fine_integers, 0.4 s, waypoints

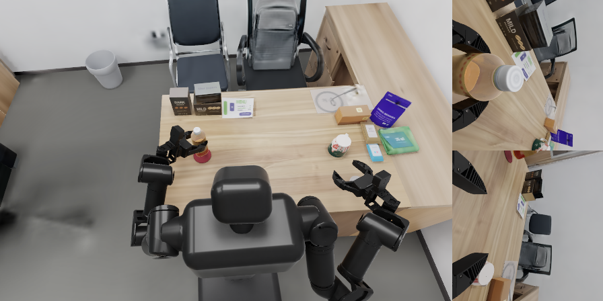R 258 -440 223, 89 36 -27, 38 -93 0, 94. L 478 131 153, 59 -67 -44, -75 -67 1, 68. Camera -164 41 1175, 48 -2 -87, -7 -100 -2
25783,-43956,22280,-22931,-4466,-17283,9440,47763,13084,15307,21464,-9578,13310,6752

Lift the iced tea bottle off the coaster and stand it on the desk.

25783,-43955,22280,-22931,-4466,-17283,9440,42418,4084,14286,19638,-12117,12822,3973
